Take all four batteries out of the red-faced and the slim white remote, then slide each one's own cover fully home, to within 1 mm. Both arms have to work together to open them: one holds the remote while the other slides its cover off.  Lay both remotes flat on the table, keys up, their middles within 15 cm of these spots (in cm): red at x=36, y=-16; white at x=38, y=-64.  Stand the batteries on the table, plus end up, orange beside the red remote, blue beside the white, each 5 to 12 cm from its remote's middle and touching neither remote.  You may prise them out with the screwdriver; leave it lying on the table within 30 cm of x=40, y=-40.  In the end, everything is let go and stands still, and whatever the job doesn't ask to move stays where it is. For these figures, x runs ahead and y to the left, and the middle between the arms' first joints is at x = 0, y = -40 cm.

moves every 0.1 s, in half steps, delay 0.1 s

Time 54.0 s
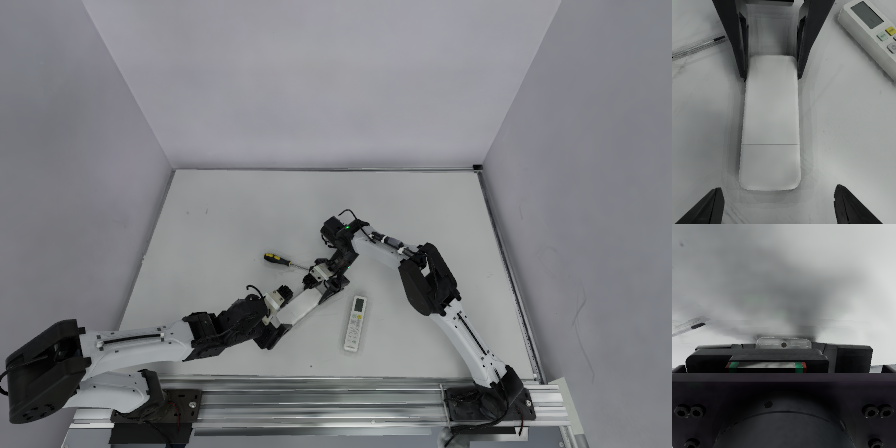C556 R481738350440562449568504427054 L460724330548576545568501427071

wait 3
R500504500504500494490
R500504500508500492490
R500506500509500490490
R500504500509500490490
R500504500509500490490
R500504500509500490490
R500504500509500490490
R498500501509500492490
R498494501509500492490
R498492501511500491490
R498490501511500491490
R498492501511500491490
R498494501509500492490
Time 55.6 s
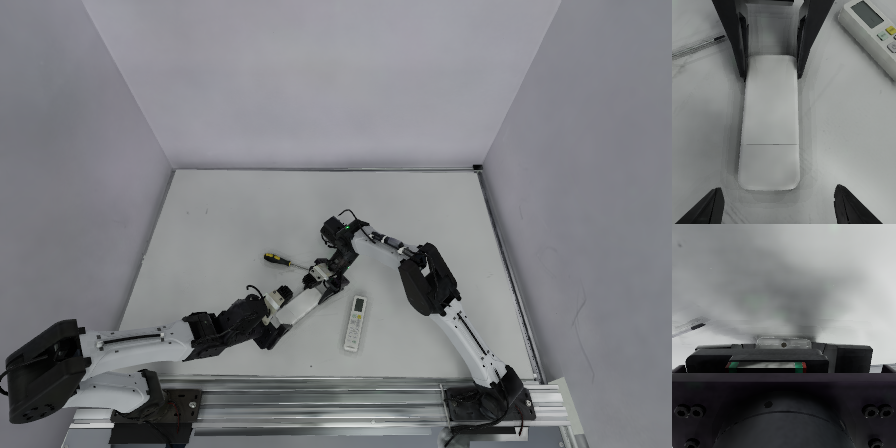C556 R481738350441562449567504426054 L460724330547576545568501427071

R498498501509500490490
R500500500509500490490
R500504500509500490490
R502508499507498491490
R502506499507498491490
R502506499507498491490
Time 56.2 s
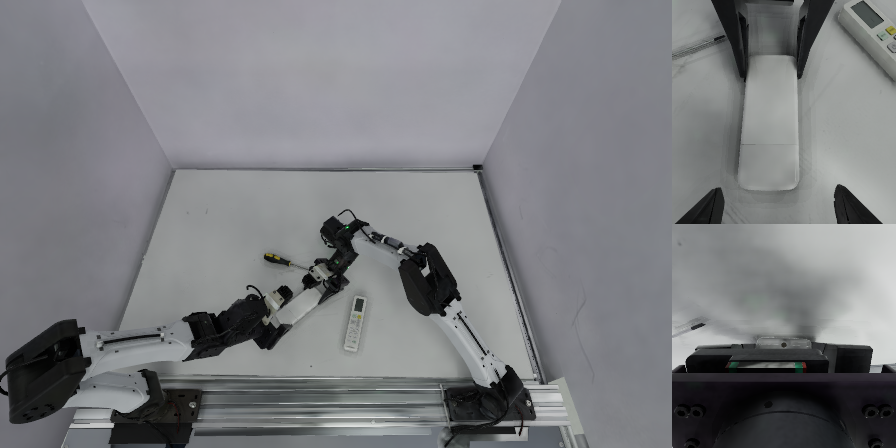C556 R481738350441563449567503426054 L460724330547576545568501427071

R502508499507498491490
R502508499507500491490
R502508499507500491490
R502506499505500491490
R502506499505500491490
R502506499506498493490
R502506499506498493490
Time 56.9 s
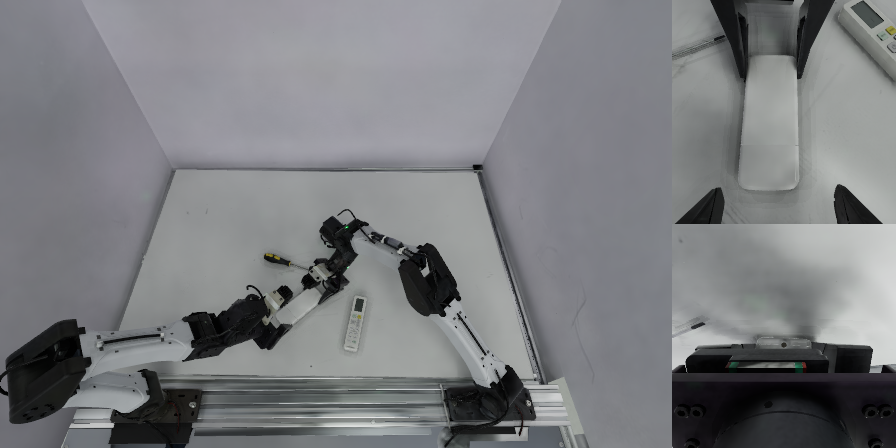C556 R481738350442564450567503426054 L460724330547576545568501427071

R502506499506498493490
R502506499504500494490
R502506499504500494490
R502506499
R502506499
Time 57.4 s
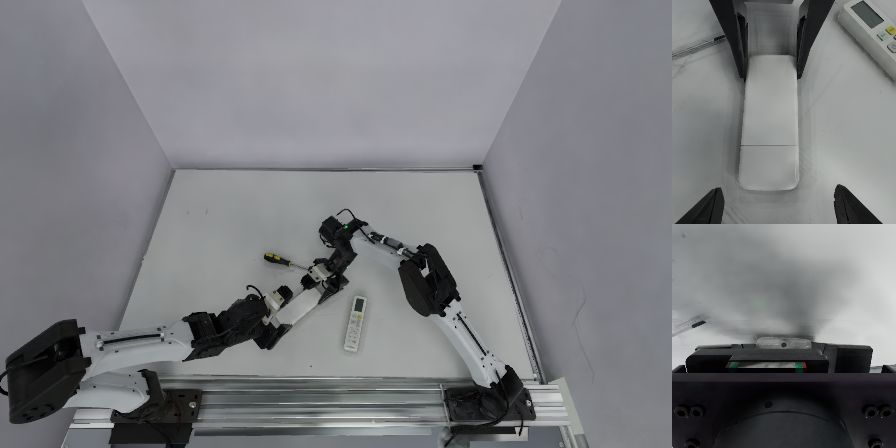C556 R481738350443565450568503426054 L460724330547576545568501427071

R502506499 L507502506501502497500
R502506499 L513502510502504495500
R502506499 L511518515502506495500
R502506499 L507532521503504497500
R502506499 L503532518
R502506499 L496534515
R502506499 L496528510499502498500
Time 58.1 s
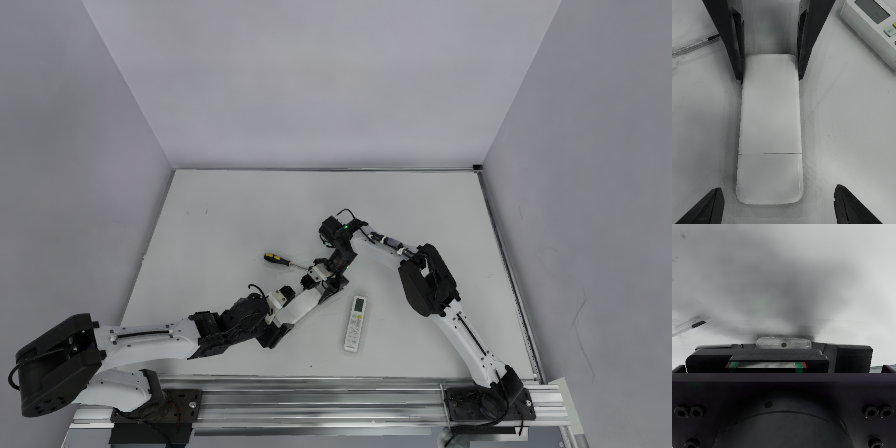C556 R481738350443565450568503426054 L461728332548576544566501425071

R502506499 L494528511
R502506499 L493528509
R502506499 L495528504498500501500
R502506499 L497526503
R502506499 L497526503
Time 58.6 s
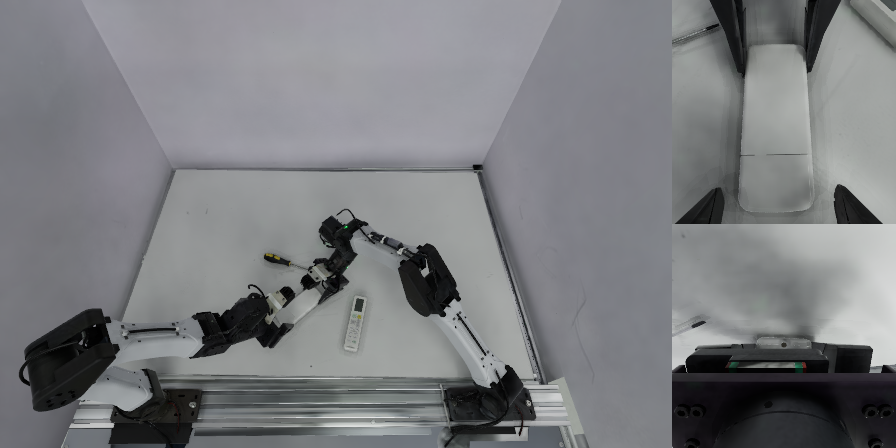C556 R481738350443565450568503426054 L460731333548576544566501425071

R502506499 L497522503
R502506499 L494520502
R502506499 L496518502
R502506499 L497516503
R502506499 L494516502
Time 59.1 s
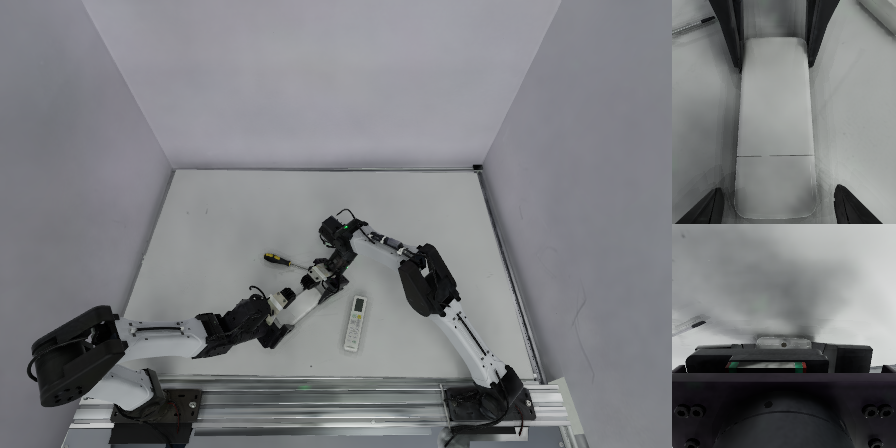C556 R481738350443565450568503426054 L460734333548576544566501425071

R502506499 L494512502
R502506499 L494510502
R502506499 L494510502
R502506499 L494510502
R502506499 L494510502
